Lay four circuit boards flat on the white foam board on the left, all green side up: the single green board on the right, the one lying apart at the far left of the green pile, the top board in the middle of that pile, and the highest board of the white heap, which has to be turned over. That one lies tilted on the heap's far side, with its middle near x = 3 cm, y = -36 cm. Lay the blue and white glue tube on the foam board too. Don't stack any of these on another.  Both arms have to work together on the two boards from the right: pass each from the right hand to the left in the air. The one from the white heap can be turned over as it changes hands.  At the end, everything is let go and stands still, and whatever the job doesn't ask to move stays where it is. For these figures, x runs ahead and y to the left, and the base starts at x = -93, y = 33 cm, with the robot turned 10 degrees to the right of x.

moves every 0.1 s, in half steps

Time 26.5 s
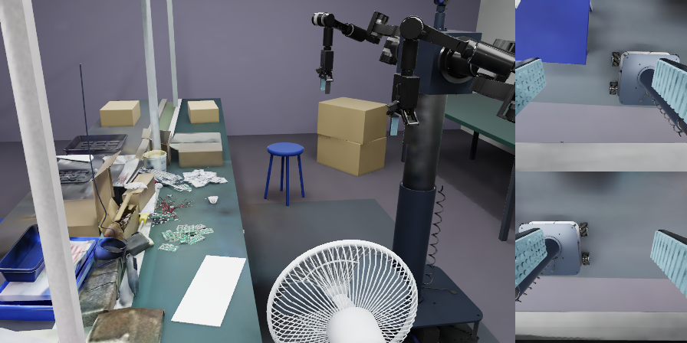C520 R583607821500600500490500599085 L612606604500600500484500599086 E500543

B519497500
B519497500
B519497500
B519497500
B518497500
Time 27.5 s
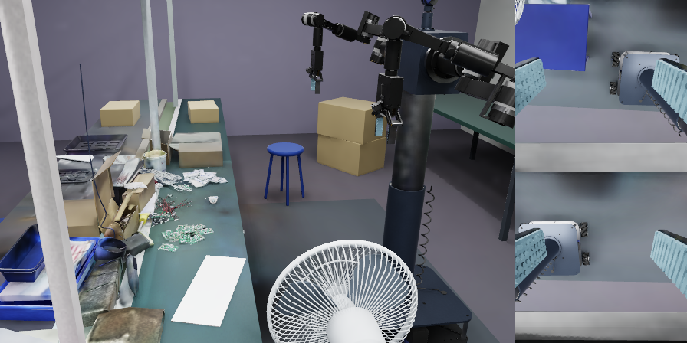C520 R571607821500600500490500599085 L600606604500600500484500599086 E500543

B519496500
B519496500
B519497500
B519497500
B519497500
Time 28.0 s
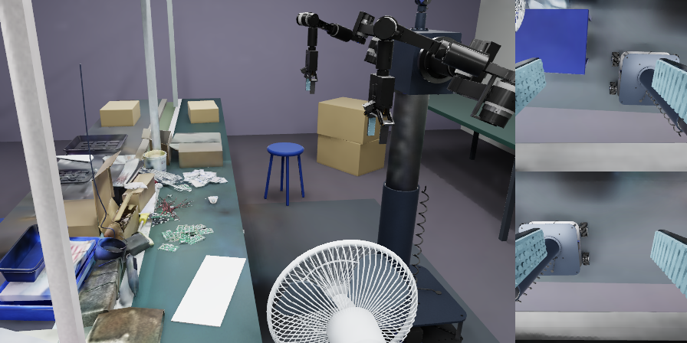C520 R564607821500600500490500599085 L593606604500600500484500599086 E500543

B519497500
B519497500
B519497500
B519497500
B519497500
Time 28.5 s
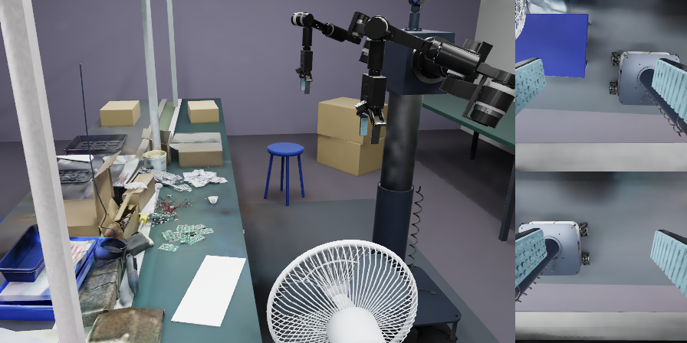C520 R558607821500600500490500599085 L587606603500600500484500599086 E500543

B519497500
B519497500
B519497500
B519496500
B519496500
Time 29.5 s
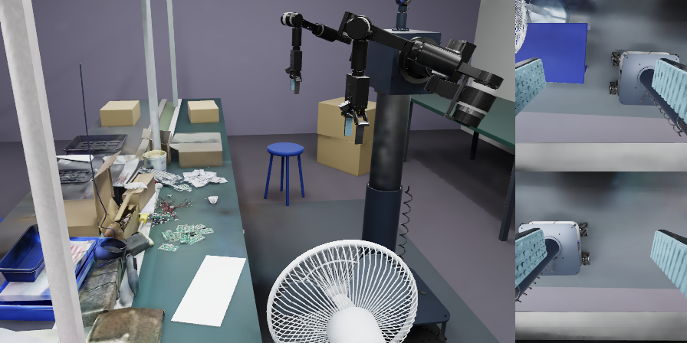C520 R546607820500600500490500599085 L575606603500600500484500599086 E500543

B519497500
B518497500
B518497500
B518497500
B519497500
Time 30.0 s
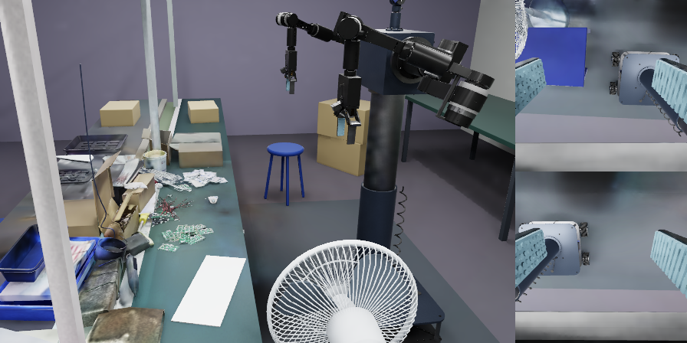C520 R539607820500600500490500599085 L568606603500600500484500599086 E500543

B519497500
B519497500
B519496500
B519496499
B519496500
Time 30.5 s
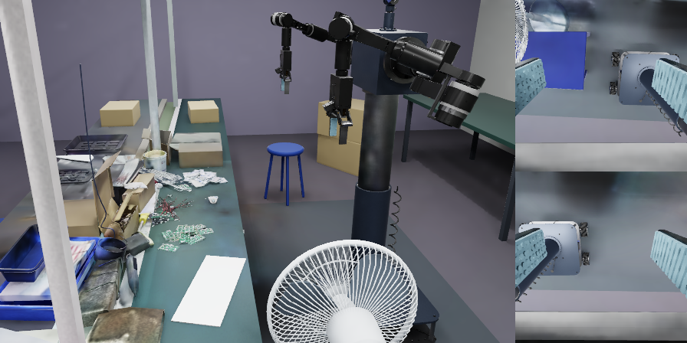C520 R533607820500600500490500599085 L562606603500600500484500599086 E500543

B519497500
B519497500
B519497500
B519497500
B519497500
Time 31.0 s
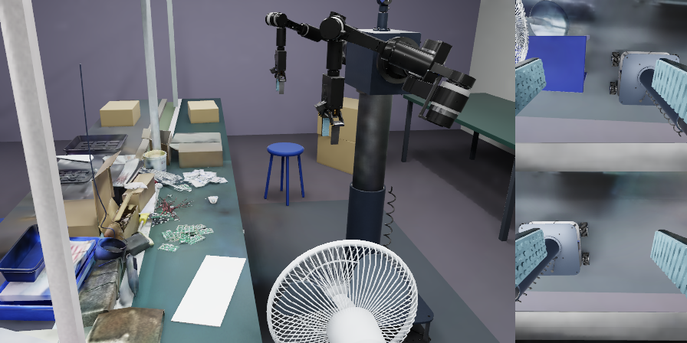C520 R527607820500600500490500599085 L555606603500600500484500599086 E500543

B519497500
B519497500
B519497500
B519497500
B519497500
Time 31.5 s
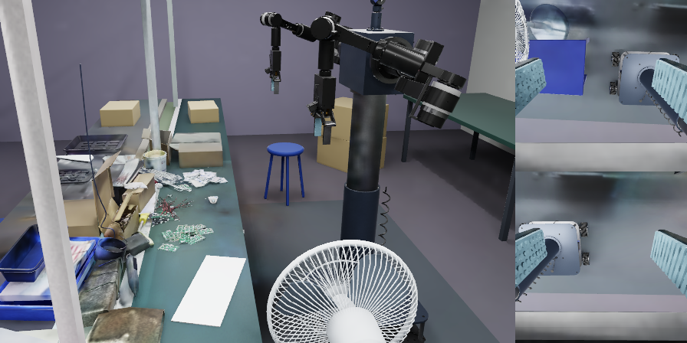C520 R520607820500600500490500599085 L549606602500600500484500599086 E500543

B519497500
B519497500
B519496500
B518496500
B518496500
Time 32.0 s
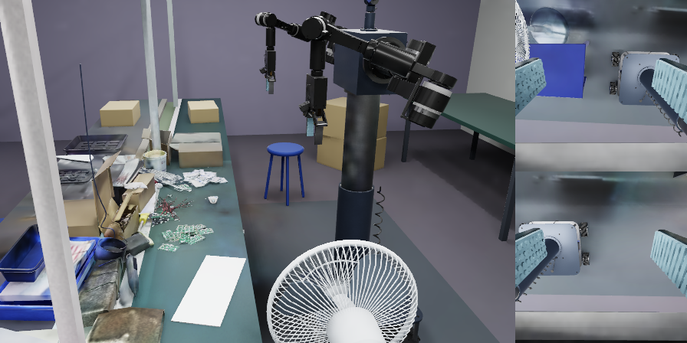C520 R514607820500600500490500599085 L543606602500600500484500599086 E500543

B519497500
B519497500
B519497500
B519497500
B519497500
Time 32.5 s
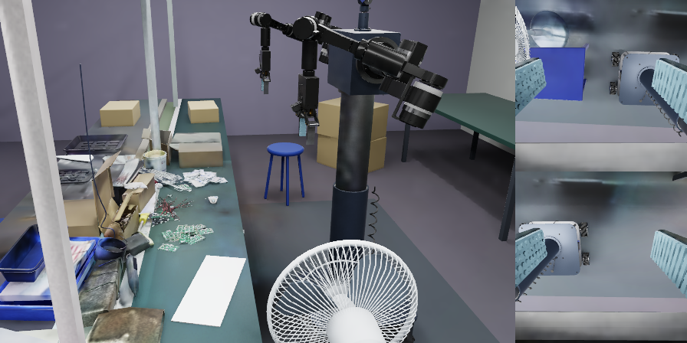C520 R508607819500600500490500599085 L536606602500600500484500599086 E500543

B519497500
B519497500
B519497500
B519497500
B519497500
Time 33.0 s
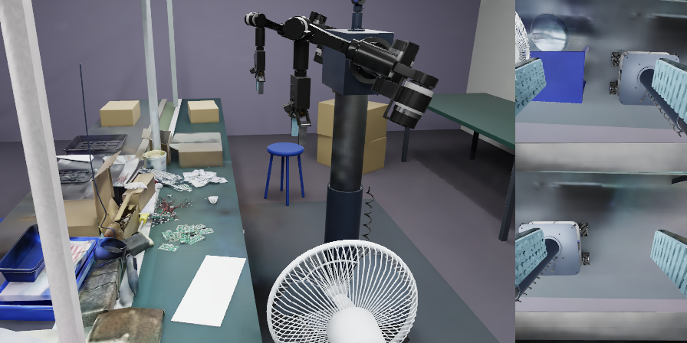C520 R502607819500600500490500599085 L531606602500600500484500599086 E500543

B519497500
B519497500
B519496500
B519496500
B519496500
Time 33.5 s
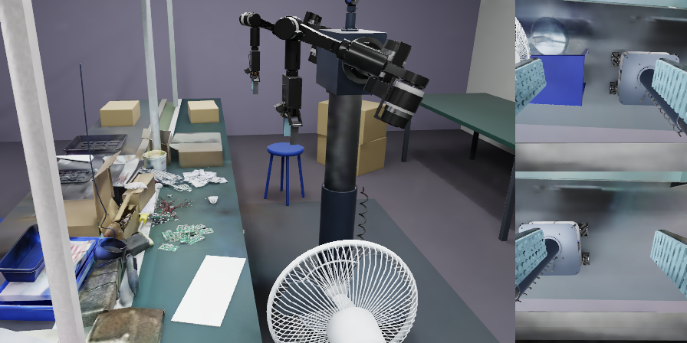C520 R495607819500600500490500599085 L524606602500600500484500599086 E500543

B519497500
B518497500
B518497500
B519497500
B519497500
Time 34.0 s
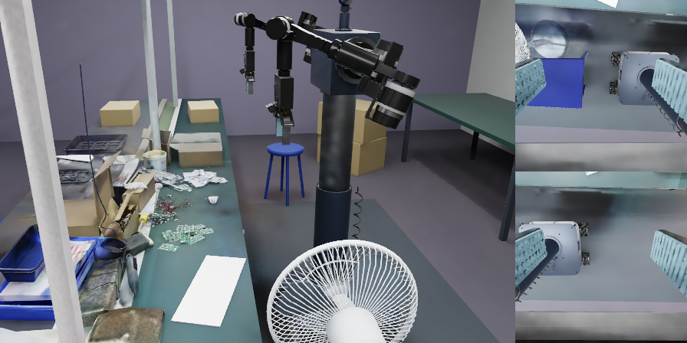C520 R489607819500600500490500599085 L518606602500600500484500599086 E500543

B519497500
B519497500
B519497500
B519497500
B519497500
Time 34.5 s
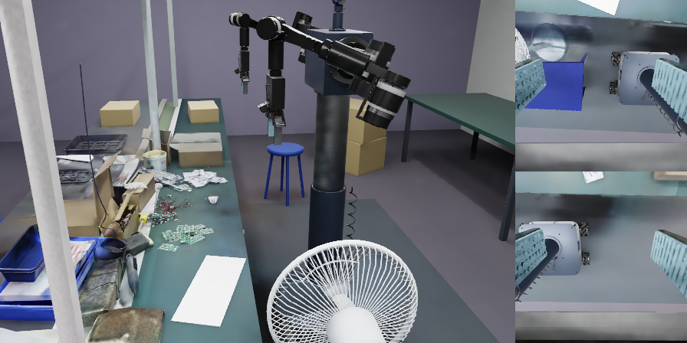C520 R482607819500600500490500599085 L511606601500600500484500599086 E500543

B519497500
B519496500
B519496500
B519496500
B519497500
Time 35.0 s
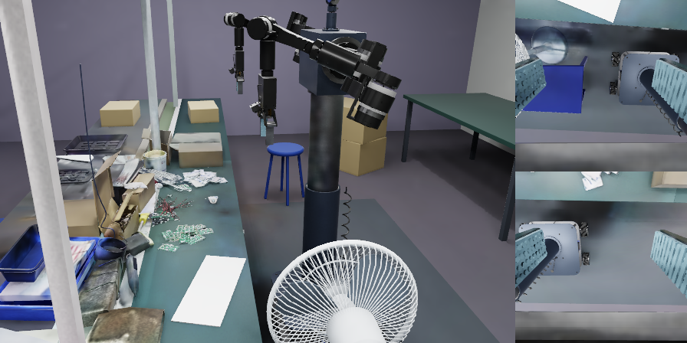C520 R477607819500600500490500599085 L505606601500600500484500599086 E500543

B519497500
B519497500
B518497500
B518497500
B518497500
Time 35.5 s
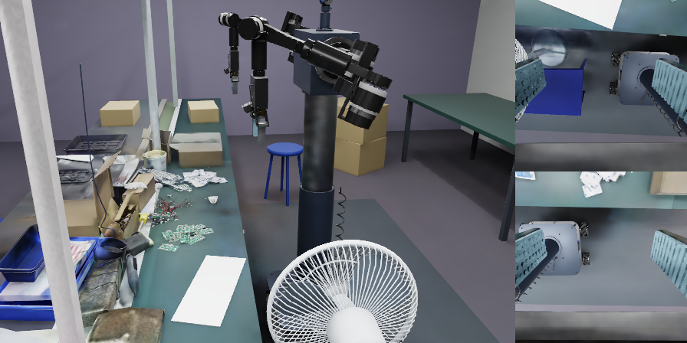C520 R470607818500600500490500599085 L499606601500600500484500599086 E500543

B519497500
B519497500
B519497500
B519497500
B519497500
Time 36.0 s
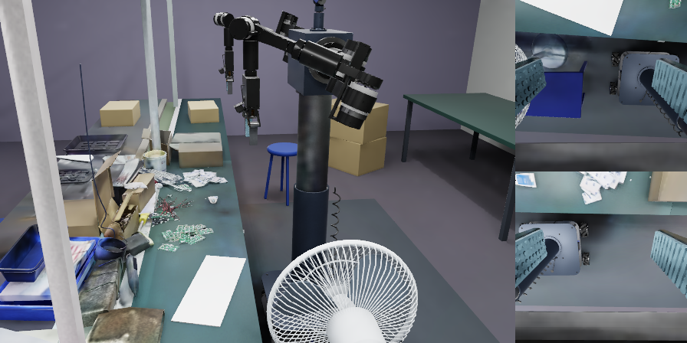C520 R464607818500600500490500599085 L492606601500600500484500599086 E500543

B519497500
B519496500
B519496500
B519496500
B519497500
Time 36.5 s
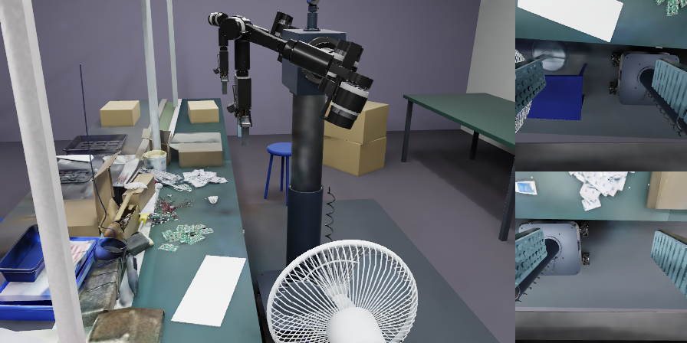C520 R457607818500600500490500599085 L486606601500600500484500599086 E500543

B519497500
B519497500
B519497500
B519497500
B519497500
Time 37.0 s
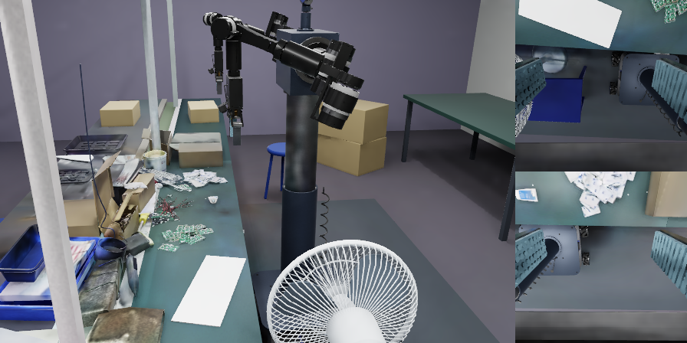C520 R452607818500600500490500599085 L480606601500600500484500599086 E500543

B519497500
B519497500
B519497500
B519497500
B518497500
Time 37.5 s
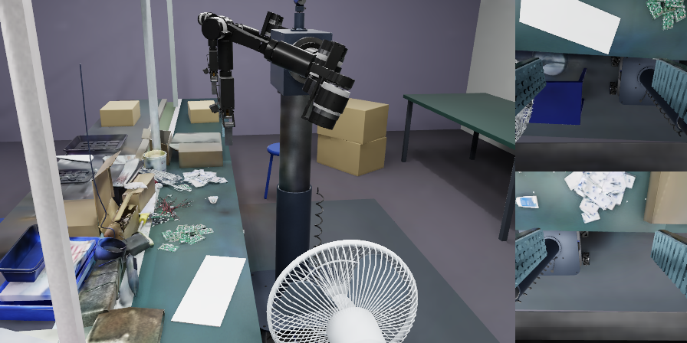C520 R445607818500600500490500599085 L473606601500600500484500599086 E500543

B518497500
B519496500
B519496500
B519496500
B519497500
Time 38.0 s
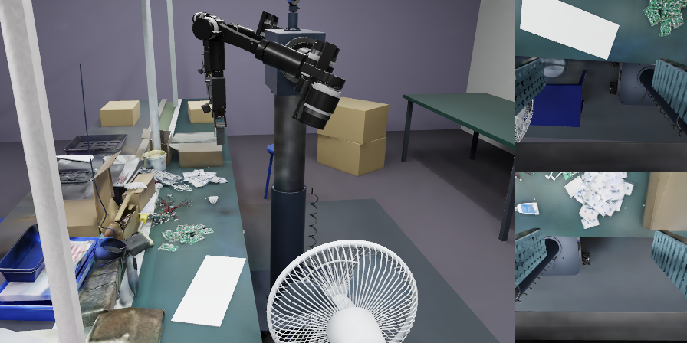C520 R439607818500600500490500599085 L468606601500600500484500599086 E500543

B519497500
B519497500
B519497500
B519497500
B519497500
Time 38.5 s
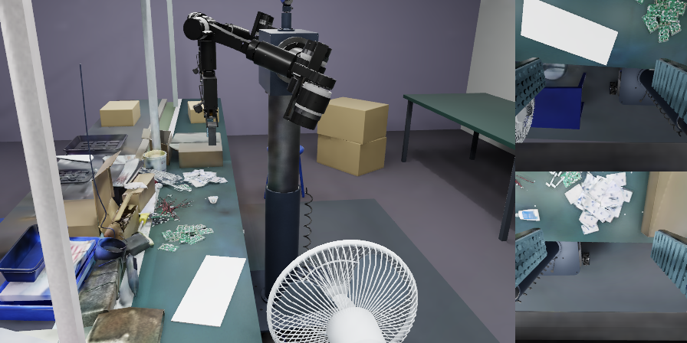C520 R432607817500600500490500599085 L461606600500600500484500599086 E500543

B519497500
B519497500
B519497500
B519497500
B519497500
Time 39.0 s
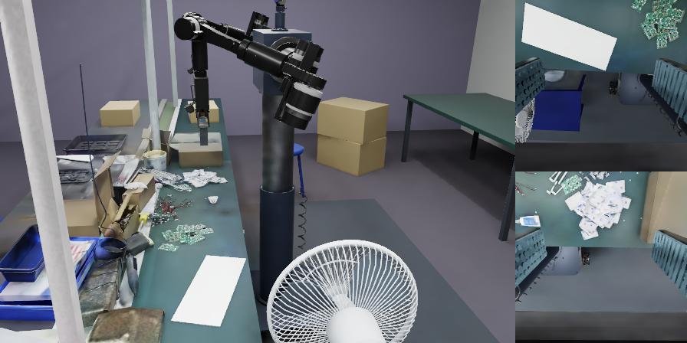C520 R426607817500600500490500599085 L454606600500600500484500599086 E500543

B519496500
B514497500
B509498500
hold
hold
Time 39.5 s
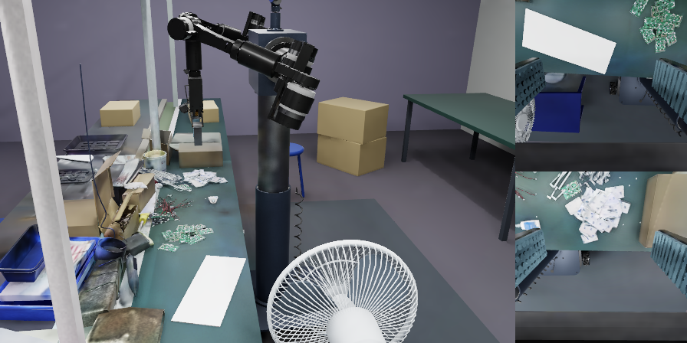C520 R422607817500600500490500599085 L451606600500600500484500599086 E500543

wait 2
R495526491500506500468 L489524511500488500473
R488552484500510500468 L477550521500474500473
R481586475500518500475 L465584534500454498479
R478608469500526498495 L458606543500438498500
R478618467500530498507 L458610545500430498506
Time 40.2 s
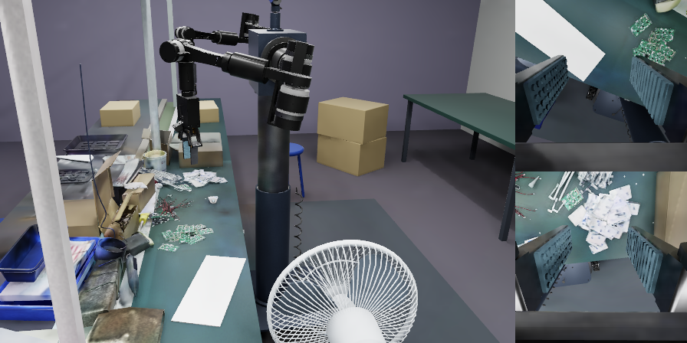C520 R417626811500600499508501600050 L442625608500600501445499583055 E500543

R476622467500534498500 L458610543500424498500
R478622465500536498500 L460606541500424498500
R480622465500536498500 L463600539500424500500
R480622467500538498500 L465598538500424500500
R480624467500540498500 L467596538500424498500
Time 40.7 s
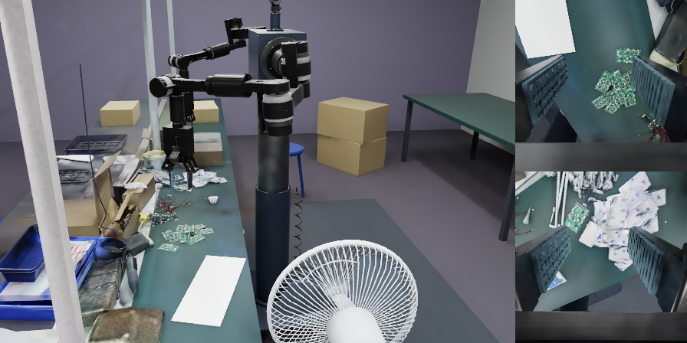C520 R411654803500600499540501592051 L433650617499600501404499530056 E500543

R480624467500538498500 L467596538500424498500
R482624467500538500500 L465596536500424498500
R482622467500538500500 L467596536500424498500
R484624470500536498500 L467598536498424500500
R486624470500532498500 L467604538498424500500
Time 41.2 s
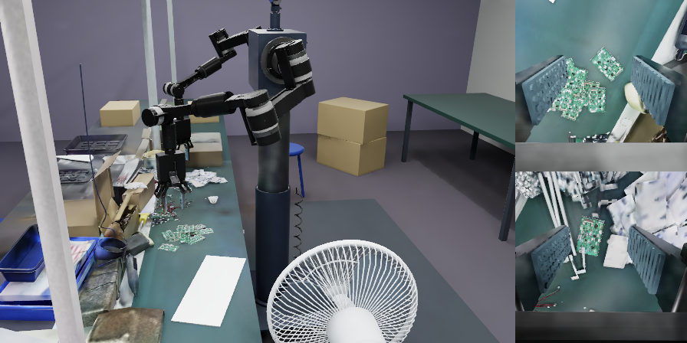C520 R404690795500600499574500568051 L422678626500600500414500449056 E500543

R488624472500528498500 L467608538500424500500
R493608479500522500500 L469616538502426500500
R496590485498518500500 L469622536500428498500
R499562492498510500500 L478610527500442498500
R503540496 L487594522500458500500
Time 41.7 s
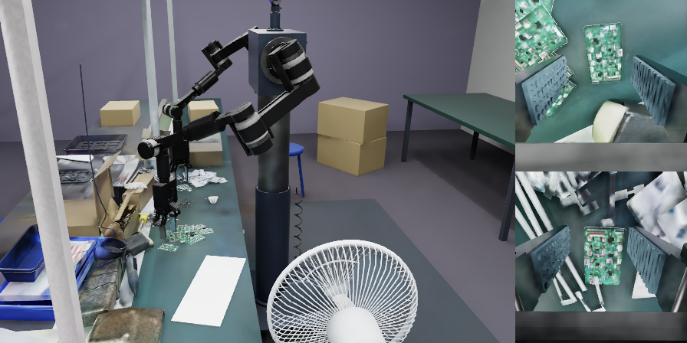C520 R402713792500600499584500555051 L415707634500600500462500407056 E500543

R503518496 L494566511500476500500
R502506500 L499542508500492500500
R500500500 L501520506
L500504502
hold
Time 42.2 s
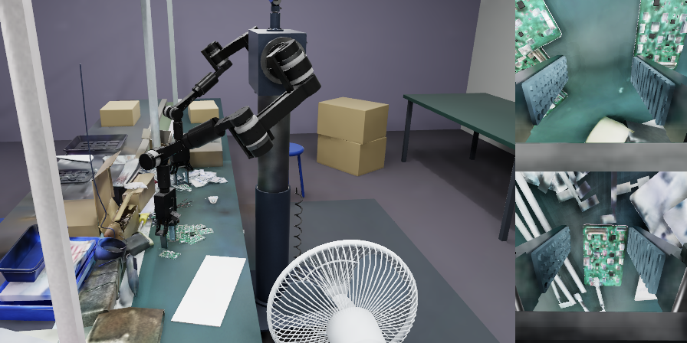C520 R402714791501600499584500554051 L414715635500600500469500405056 E500543

hold
hold
L504478486
L506456473
L511474435
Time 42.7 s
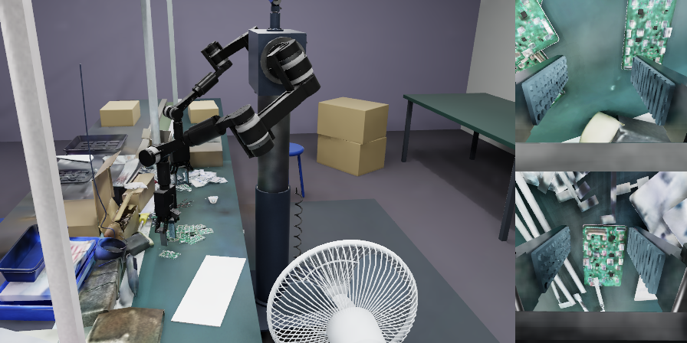C520 R402714792501600499584500554051 L415711632499600500469500405056 E500543

L516500407
L513522431
L506532469
L503520494
L502504500
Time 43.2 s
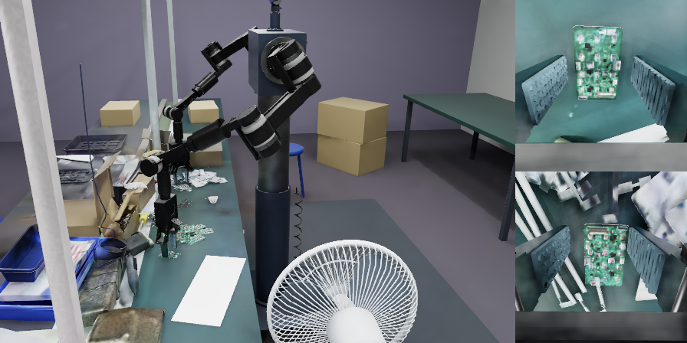C520 R402714791501600499584500555051 L418715619500600500470500405056 E500543

hold
hold
R504506503500504500500 L498506502
R508514503500506500500 L495512505
R506514503 L497514506
R502512500 L500512502
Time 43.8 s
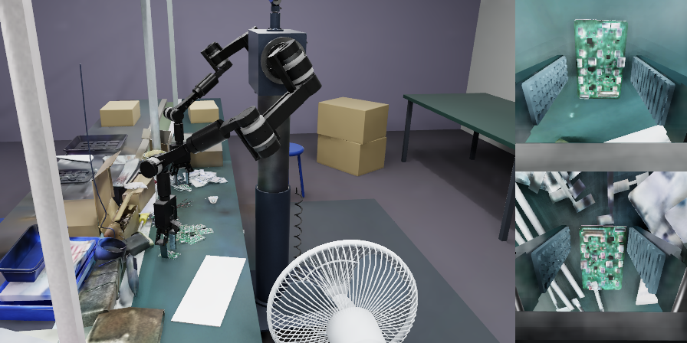C520 R403717792500600499585500553051 L417717620500600500470500405056 E500543

R500506500 L500506500
hold
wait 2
R502500500
L500502500
R502502500 L500502500
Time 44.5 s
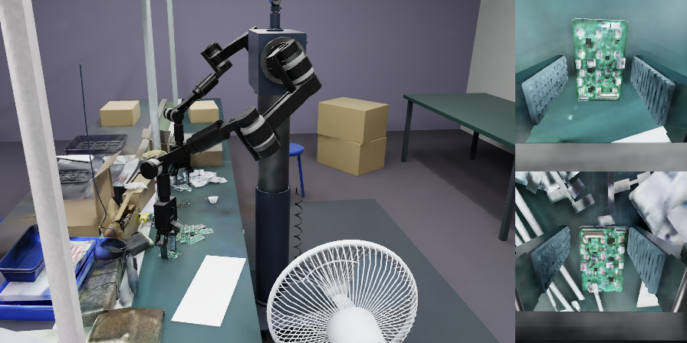C520 R403717792500600499585500552051 L417717620500600500469500405056 E500543

R500500500
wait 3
L500502500
hold
L500502500
L500504500
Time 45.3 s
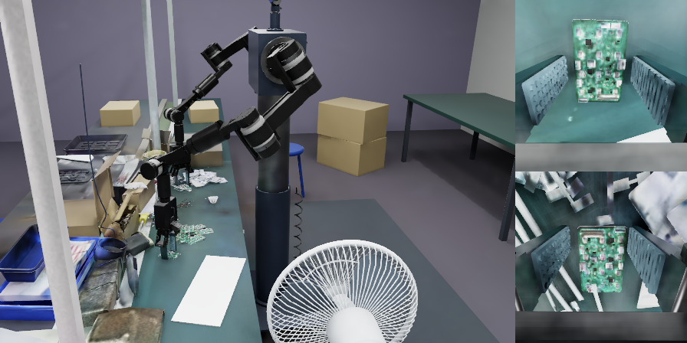C520 R403717792500600499585500553051 L417718620500600500469500405056 E500543

L500504500
L500500500
L500500500
hold
L500498500
L500496500
hold
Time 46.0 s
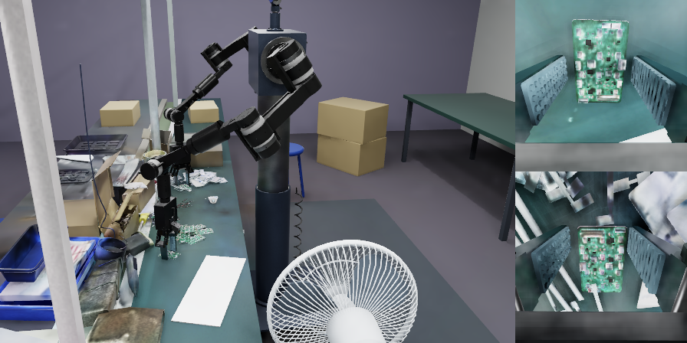C520 R403717792500600499585500553051 L417718620500600500469500405056 E500543

hold
hold
L500496500
R500496500 L500494498
R500498500500500500484 L500496500500500500479
R500500500500500500484 L500498500500500500479
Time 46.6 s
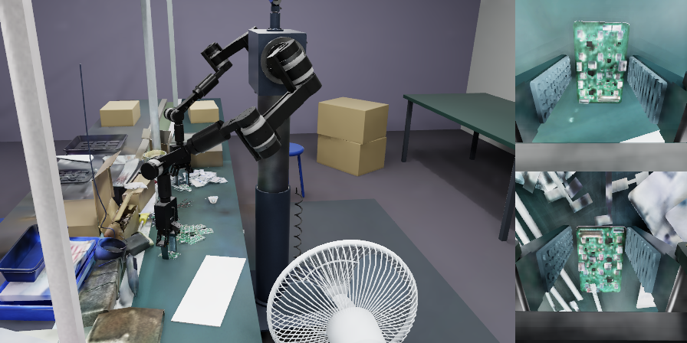C520 R403717792500600499585500553047 L418718620500600500469500405050 E500543

R502500500500500500488 L500498500500500500485
R500498500500500500493 L500500500500500500493
R500498500500500500493 L500500500500500500493
R500500500500500500493 L500500500500500500493
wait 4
R501474494 L507472493500510500490
R504450488498502500490 L514448486500518500490
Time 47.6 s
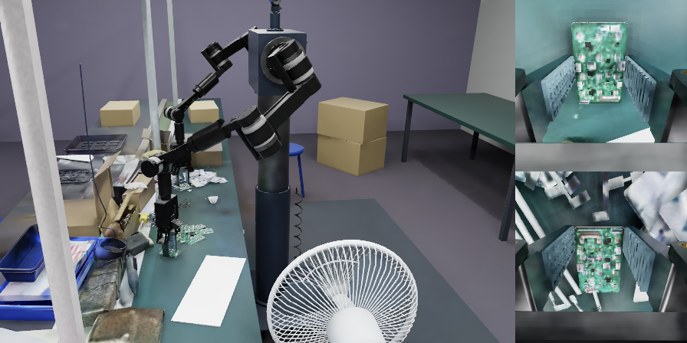C520 R404714791501600499585500552043 L418714620500600500465500406042 E500543

R511436451494506499490 L536448456500540500504
R519432416492510499490 L561458434500562500500
R524442390490510499490 L568472424500566500500
R527456381490512499490 L566482428500566500490
R530464375488512496490 L563492432500566500490
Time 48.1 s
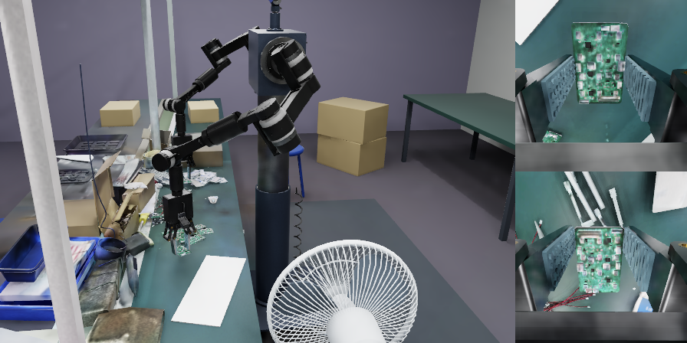C520 R409701771501600492590502543043 L431706606500600500422500438043 E500543

R529468373486512496490 L563496434500566500504
R529474373486514496490 L565502434500566500500
R531476373486514496490 L565506432502566500500
R531478371486514496490 L565518432502560500490
R531480371486514496490 L565528432500556500490
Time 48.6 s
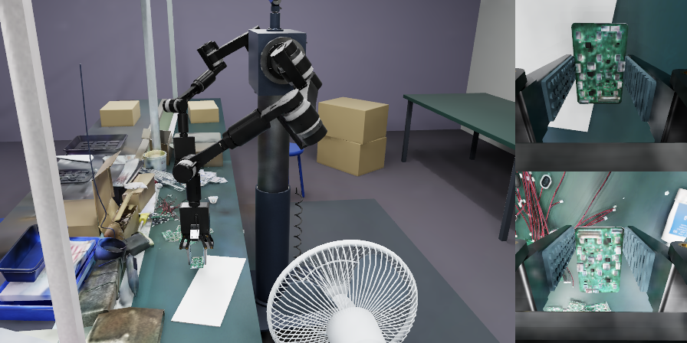C520 R417694738503598480595503530043 L448707589500600501400500498043 E500543

R533482371489514494490 L546536454500538500504
R533484371489512494490 L525540475500520500500
R533484369489510494490 L509532491500510500500
R533486371489512494490 L502524498500502500490
R531488387490510497490 L500512502
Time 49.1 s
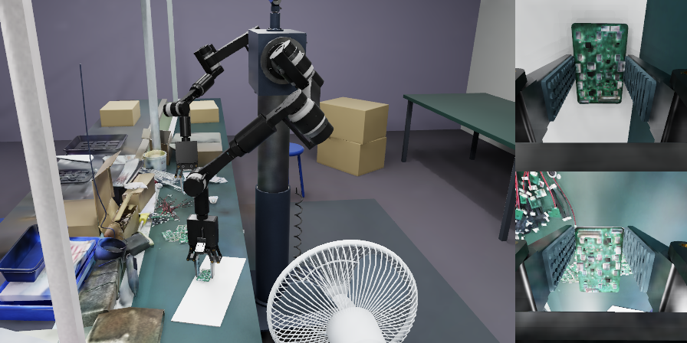C520 R425689701504595468599501516043 L454716582501600501402500518043 E500543

R525490402492506497490 L502504502500502500504
R519494434
R514496457
R505498480 L500498500500500500490
R503498492
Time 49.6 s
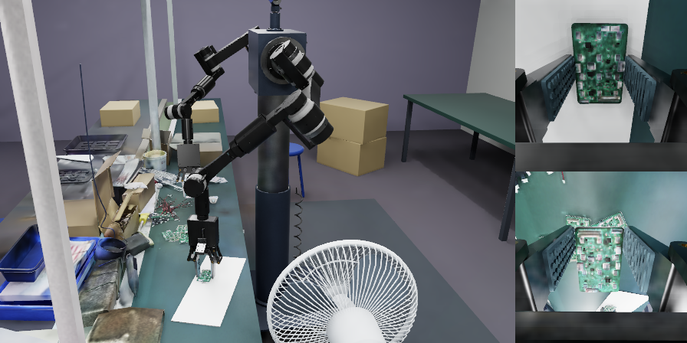C520 R429688688505594465599500514043 L455716582501600501402500518043 E500543

L500500500500500500504
hold
hold
L500500500500500500514
L500500500500500500514
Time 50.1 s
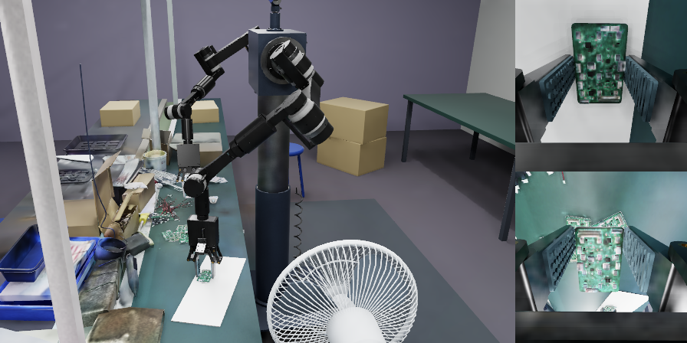C520 R429688688505594465599500514043 L455716582501600501402500518044 E500543

L500500500500500500511
hold
hold
hold
hold
L497474506500498500513
